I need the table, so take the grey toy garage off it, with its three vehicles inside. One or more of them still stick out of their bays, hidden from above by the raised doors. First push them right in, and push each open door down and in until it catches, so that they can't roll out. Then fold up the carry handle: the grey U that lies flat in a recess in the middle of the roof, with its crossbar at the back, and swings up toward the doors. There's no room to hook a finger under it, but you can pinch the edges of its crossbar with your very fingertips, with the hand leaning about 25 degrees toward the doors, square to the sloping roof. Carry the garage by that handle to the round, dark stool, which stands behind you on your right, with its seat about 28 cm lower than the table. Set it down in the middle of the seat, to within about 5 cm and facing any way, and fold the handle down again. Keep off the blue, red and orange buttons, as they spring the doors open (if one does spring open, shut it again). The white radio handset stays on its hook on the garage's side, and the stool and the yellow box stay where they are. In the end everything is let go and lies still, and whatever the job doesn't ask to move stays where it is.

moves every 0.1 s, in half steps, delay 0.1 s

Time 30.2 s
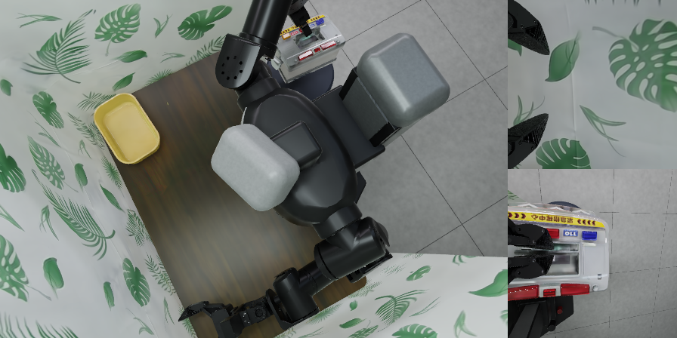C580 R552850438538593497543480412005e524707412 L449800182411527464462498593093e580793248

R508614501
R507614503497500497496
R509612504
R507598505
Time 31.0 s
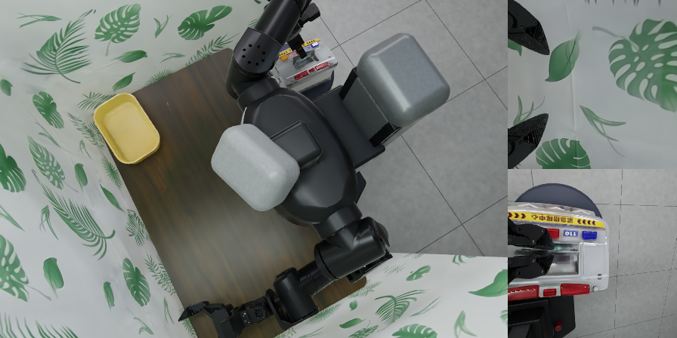C580 R552887437539592495542477412005e527746408 L449800182411527464462498593093e580793248

R507516509
R515508506e519520482
R514504508e521518481
R507502509
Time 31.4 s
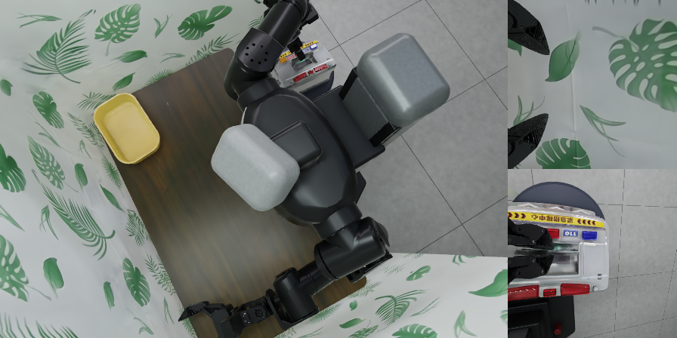C580 R552891437539592495542477412005e528751405 L449800182411527464462498593093e580793248

R502502510
R503500508
R503500508
R501500507
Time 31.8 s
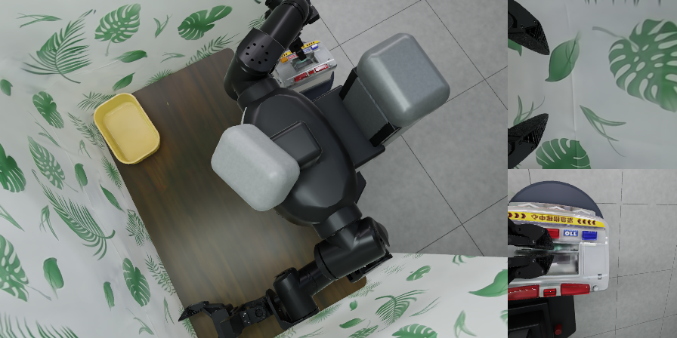C580 R553891437540592494541477412005e529752404 L449800182411527464462498593093e580793248

R501500507
R501500507
R501500507
R501500507
R501500507
R501500507
R501500507
R501500507
R501500507
R501500507
R499490502500498500516
R494482498500498500516
R506482481500498500513
R517488466502498501505
R525494458
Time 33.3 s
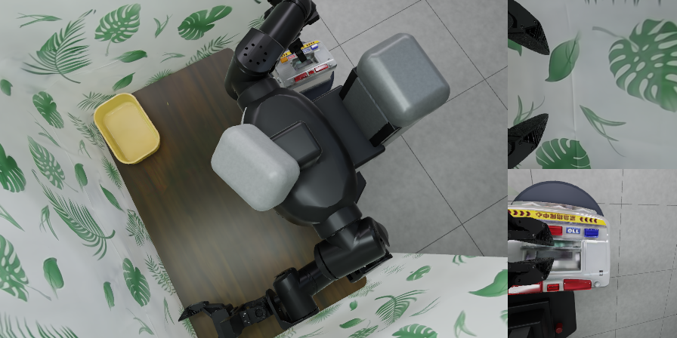C580 R553889433539592495541478412019e531749405 L449800182411527464462498593093e580793248

R524498460
R512486488
R503474508
R497482523501498498480
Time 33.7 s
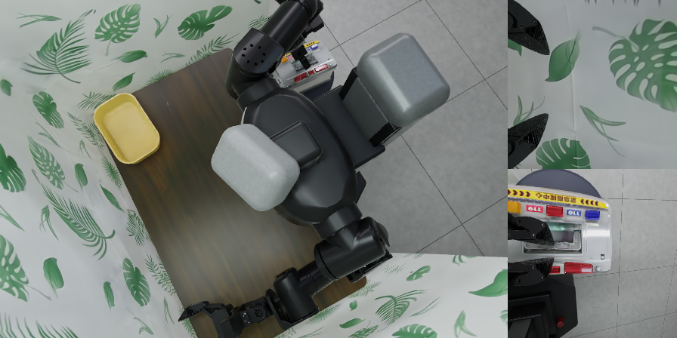C580 R555887428539592495541478412019e534746404 L449800182411527464462498593093e580793248

R493496521501498498480
R497514512500498500488
R501524503
R507526494
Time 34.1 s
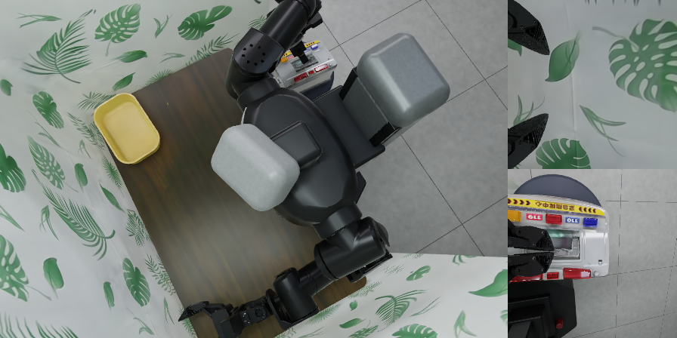C580 R554888431539592495541478412000e533747404 L449800182411527464462498593093e580793248

R508524491
R506516496
R504510500
R504504502
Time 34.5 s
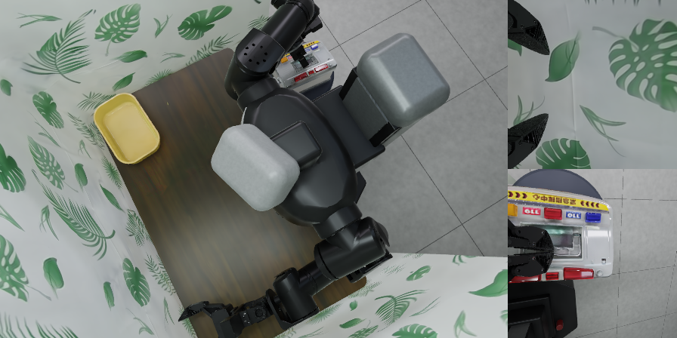C580 R555891430539592495541477412000e532750403 L449800182411527464462498593093e580793248

hold
R502474501
R501446503
R507456509
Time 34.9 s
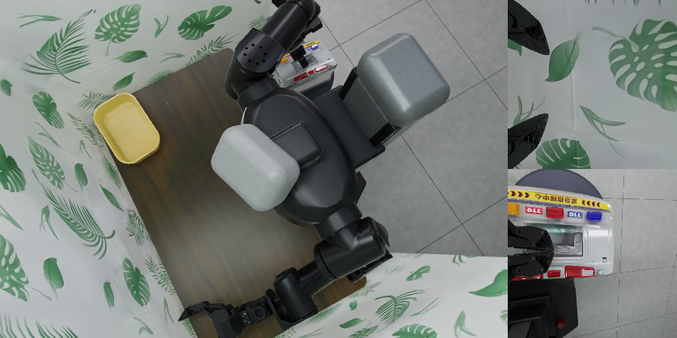C580 R555889429539592494541477412000e533748404 L449800182411527464462498593093e580793248

R504482511
hold
hold
R500500504
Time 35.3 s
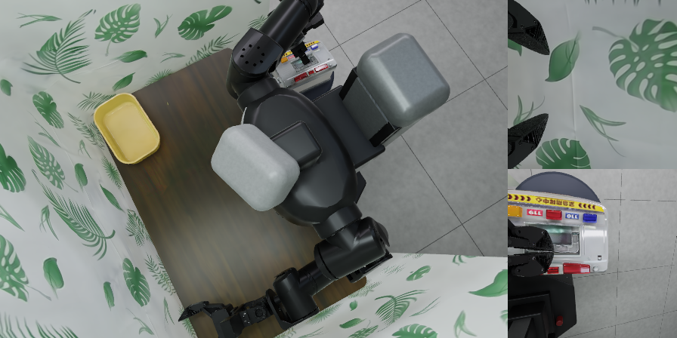C580 R555885429539592494541477412000e534744405 L449800182411527464462498593093e580793248

R500500504
R503498503
hold
hold
hold
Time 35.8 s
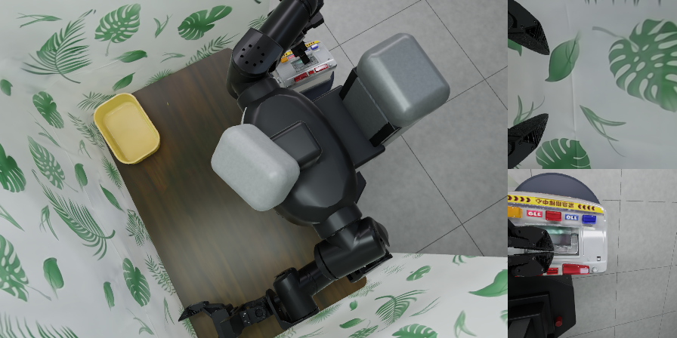C580 R555885430539592495541477412000e535742405 L449800182411527464462498593093e580793248

hold
R500460476512500507540
R499420452522500514540
R507400433521504516540
R502400440523504517540
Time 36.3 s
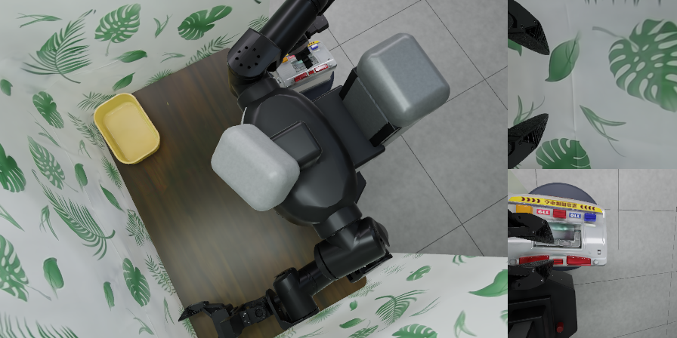C580 R555873423532595508543493410038e542730403 L449800182411527464462498593093e580793248

R501440463513502510540e521432487
R500480485501502503540e492474508
R499496502500498500528
R501500498500500500515
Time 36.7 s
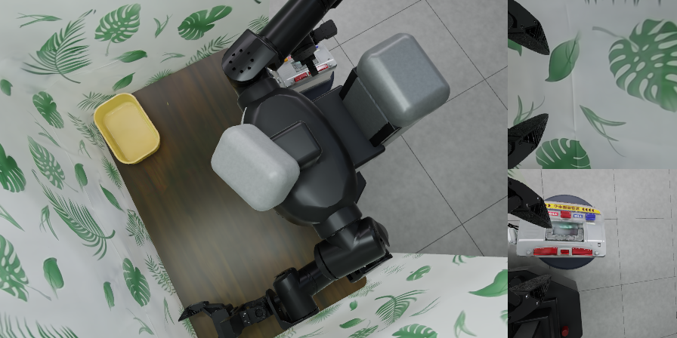C580 R555865418528595513542500409087e547719400 L449800182411527464462498593093e580793248

R501500498500500500506
hold
hold
hold
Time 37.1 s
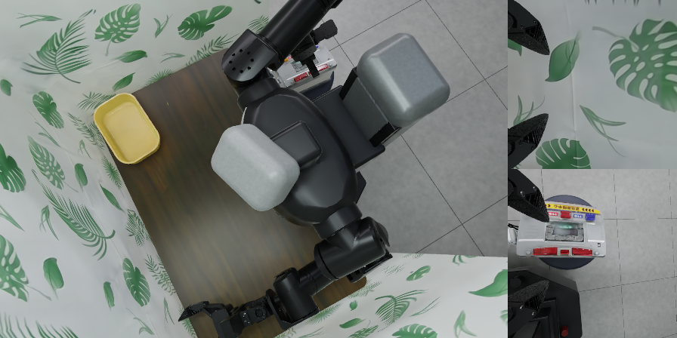C580 R555865418527595513542500409092e547719400 L449800182411527464462498593093e580793248

hold
hold
hold
hold
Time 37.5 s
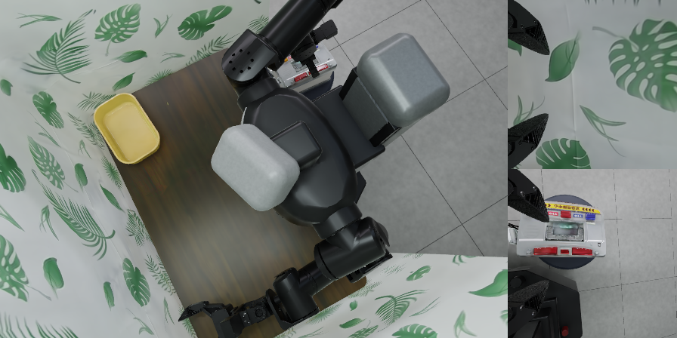C580 R555865418527595513542500409092e547719400 L449800182411527464462498593093e580793248

hold
hold
hold
hold
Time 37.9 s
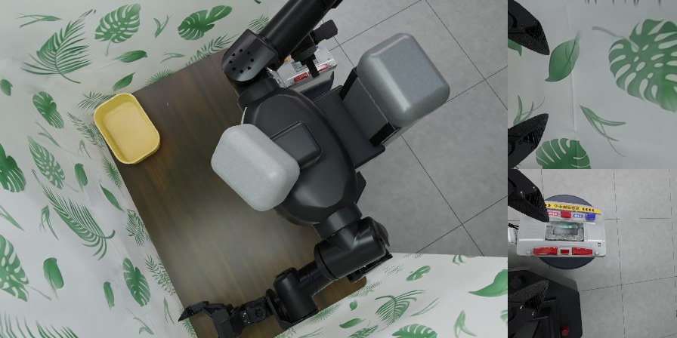C580 R555865418527595513542500409092e547719400 L449800182411527464462498593093e580793248

hold
hold
hold
hold
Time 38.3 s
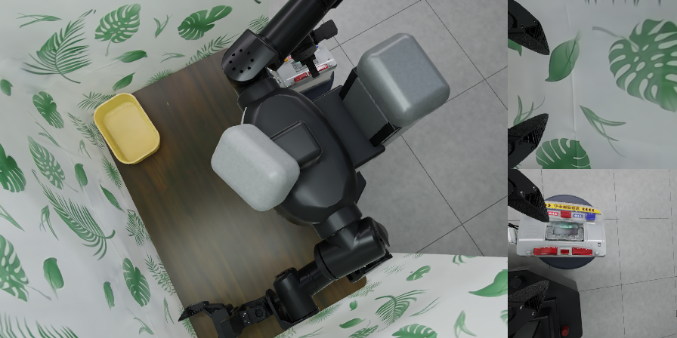C580 R555865418527595513542500409092e547719400 L449800182411527464462498593093e580793248

done
